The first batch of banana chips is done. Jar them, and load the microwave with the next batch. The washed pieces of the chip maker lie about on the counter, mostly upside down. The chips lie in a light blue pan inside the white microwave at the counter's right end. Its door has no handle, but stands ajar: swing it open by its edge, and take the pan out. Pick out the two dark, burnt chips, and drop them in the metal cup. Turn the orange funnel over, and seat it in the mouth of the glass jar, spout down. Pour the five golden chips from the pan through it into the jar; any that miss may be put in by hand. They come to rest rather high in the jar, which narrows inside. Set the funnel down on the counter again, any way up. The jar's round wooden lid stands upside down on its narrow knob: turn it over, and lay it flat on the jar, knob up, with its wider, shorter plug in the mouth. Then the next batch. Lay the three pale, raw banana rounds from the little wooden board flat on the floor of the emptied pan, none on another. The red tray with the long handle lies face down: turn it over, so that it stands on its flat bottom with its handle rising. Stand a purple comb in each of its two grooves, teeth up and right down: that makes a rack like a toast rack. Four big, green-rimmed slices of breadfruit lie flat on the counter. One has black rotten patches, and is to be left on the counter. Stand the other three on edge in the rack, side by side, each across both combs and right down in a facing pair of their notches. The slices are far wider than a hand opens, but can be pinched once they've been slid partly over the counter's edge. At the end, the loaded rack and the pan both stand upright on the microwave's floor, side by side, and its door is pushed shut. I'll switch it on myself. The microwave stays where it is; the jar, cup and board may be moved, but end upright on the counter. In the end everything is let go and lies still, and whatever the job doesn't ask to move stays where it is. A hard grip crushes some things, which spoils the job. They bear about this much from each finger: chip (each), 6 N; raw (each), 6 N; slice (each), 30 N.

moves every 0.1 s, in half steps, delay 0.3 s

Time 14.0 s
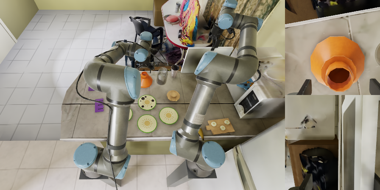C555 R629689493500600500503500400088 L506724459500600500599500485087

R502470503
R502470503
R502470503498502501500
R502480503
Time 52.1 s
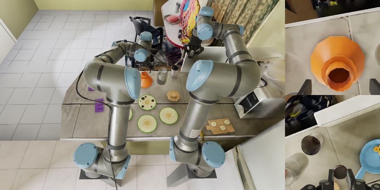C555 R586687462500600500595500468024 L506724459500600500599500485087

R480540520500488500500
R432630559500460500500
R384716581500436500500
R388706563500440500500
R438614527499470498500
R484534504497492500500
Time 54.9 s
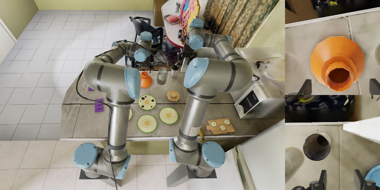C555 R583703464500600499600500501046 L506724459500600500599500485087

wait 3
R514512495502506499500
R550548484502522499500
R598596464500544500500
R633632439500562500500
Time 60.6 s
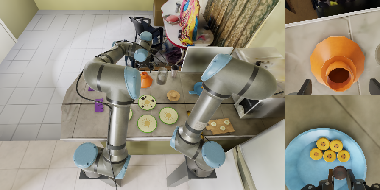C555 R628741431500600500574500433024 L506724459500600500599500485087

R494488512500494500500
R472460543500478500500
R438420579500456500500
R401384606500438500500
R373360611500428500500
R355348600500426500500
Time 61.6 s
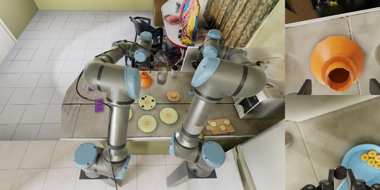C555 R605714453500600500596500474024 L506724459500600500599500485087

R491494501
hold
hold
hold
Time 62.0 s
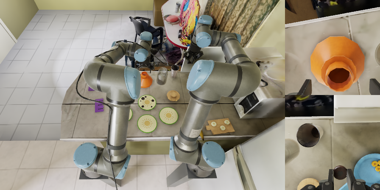C555 R588697460500600500600500501024 L506724459500600500599500485087

hold
R478528521
R424588562
R373644594
R376638582
R432576539
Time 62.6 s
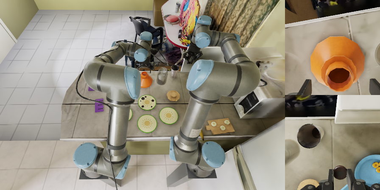C555 R585700462500600500600500502024 L506724459500600500599500485087

R480520510
hold
hold
hold
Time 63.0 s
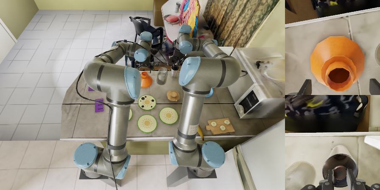C555 R568720474500600500600500502024 L506724459500600500599500485087

R500498500500502500523
R500498500500500500523
R500498500500500500522
R501498502500500500510
hold
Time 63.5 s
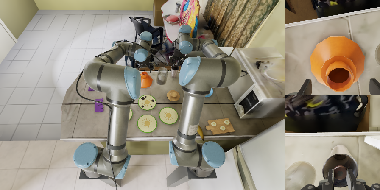C555 R568720474500600500600500501030 L506724459500600500599500485087

hold
hold
hold
L500504500500500500474
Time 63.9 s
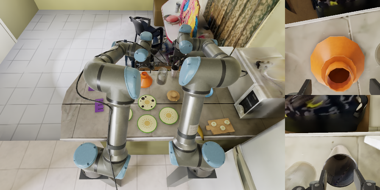C555 R568720474500600500600500501046 L506724459500600500599500485087

L500510500500500500474
L499514498500500500475
L499516498500500500490
L499512498
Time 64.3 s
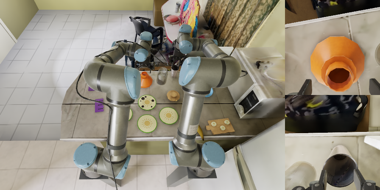C555 R568720474500600500600500501046 L506724459500600500599500485079

L500512500
L500512500
L500512500
L500510500
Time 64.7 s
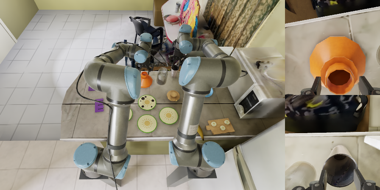C555 R568720474500600500600500501046 L506726459500600500599500485061

L499508498
L500508500
L499508498
L500508500
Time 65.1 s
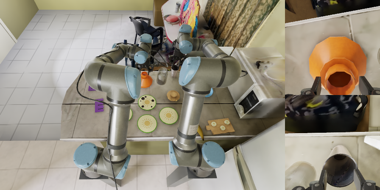C555 R568720474500600500600500501046 L506728459500600500599500485061

L500506500
L500506500
L500508500
L500510500
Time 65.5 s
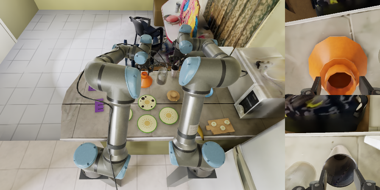C555 R568720474500600500600500501046 L506729459500600500599500485061

L500510500
L499508498
L499506498
L500504500
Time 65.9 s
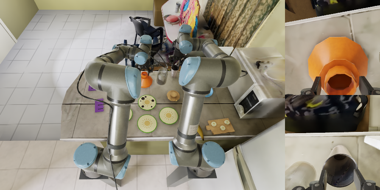C555 R568720474500600500600500501046 L506730459500600500599500485061

hold
hold
hold
hold
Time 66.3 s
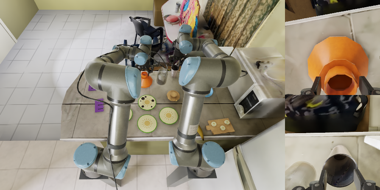C555 R568720474500600500600500501046 L506730459500600500599500485061

L500500500500500500460
L500500500500500500460
L500500500500500500460
L500500500500500500460
L500500500500500500460
L500500500500500500460
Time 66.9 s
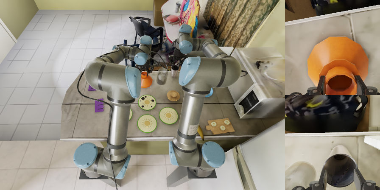C555 R568720474500600500600500501046 L506731459500600500599500485048

L500488500
L500476500
L500466500
L500462500
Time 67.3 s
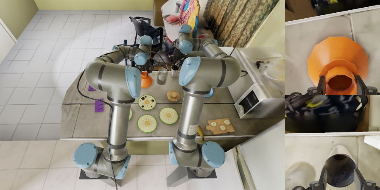C555 R568720474500600500600500501046 L506731459500600500599500485048

L500462500
L500462500
L501466502
L501478502
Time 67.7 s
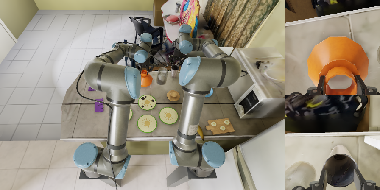C555 R568720474500600500600500501046 L506726459500600499599500485048

L500488500
L500494500
L500496500
hold
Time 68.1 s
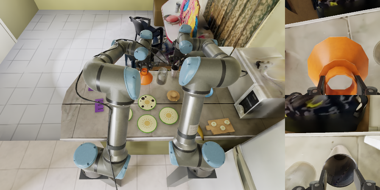C555 R568720474500600500600500501046 L506721459500600499599500485048

hold
L495488494505502496490
L487466475509504486490
L477440450519508474490
L470422428526510464490
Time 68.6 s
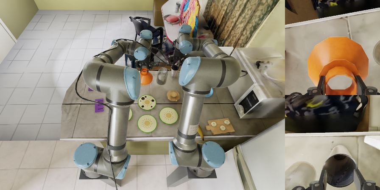C555 R568720474500600500600500501046 L506721459500600499599500485048

L472422414531512465490
L478434418529512469490
L487458441520508480490
L493480473510504490490
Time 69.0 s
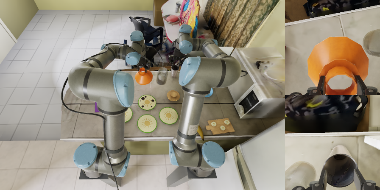C555 R568720474500600500600500501046 L502710449517598512597486479048

L498494494
hold
hold
hold
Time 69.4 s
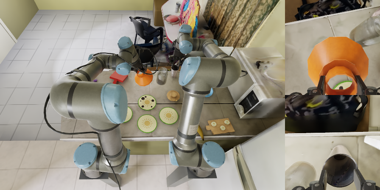C555 R568720474500600500600500501046 L499703439529593522593477472048

L502500499
L510498497505500494490
L522494496511500485490
L534486493517502476490
L542478487523504471490
L547470476527506466490
L550460464530506463490
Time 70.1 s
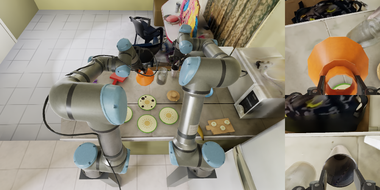C555 R568720474500600500600500501046 L502702439535590526592473471048

L549452452531508461490
L550444439532512462490
L546442427533516464490
L544440417533516467490
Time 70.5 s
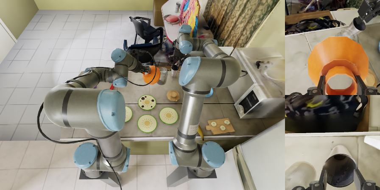C555 R568720474500600500600500501046 L511696434554575539583460462048

L537444412531516471490
L532450411527516476490
L526458420523514481490
L519470434517510486490
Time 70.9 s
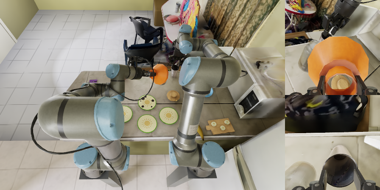C555 R568720474500600500600500501046 L519686421573551546568452445048

L511482460510506490490
L504492482505504496490
hold
hold
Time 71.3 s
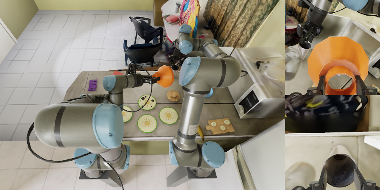C555 R568720474500600500600500501046 L524678407582535546558453433048

hold
hold
R490476473
R475424410
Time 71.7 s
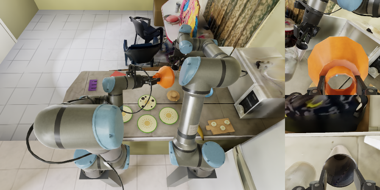C555 R568720474500600500600500501046 L524678405583534545556453432048

R460382349
R463392356
R480446421
R494486477
hold
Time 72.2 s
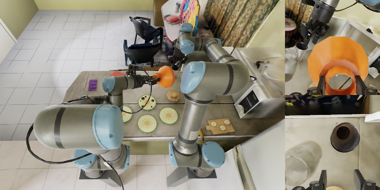C555 R563707457500600500600500501046 L524678405583534545556453432048

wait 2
R493498487491502509500
R490496475481504518500
R492494476480504520500
R495498476480506520500
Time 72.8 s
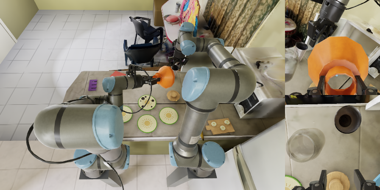C555 R562703451500600500600500501046 L524678405583534545556453432048

R493498473479506522500
R495498476480506520500
R494496475480504520500
R493496473478506521500
